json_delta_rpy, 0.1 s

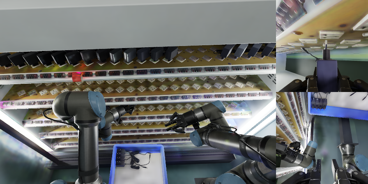R 317 -163 182, -12 86 -49, -99 -14 0, 24. L 578 52 79, 68 -66 -31, 70 72 0, 32. Camera -81 10 948, 67 0 -74, -3 -100 -2

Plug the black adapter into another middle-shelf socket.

{"left": {"grip": 0.00}}
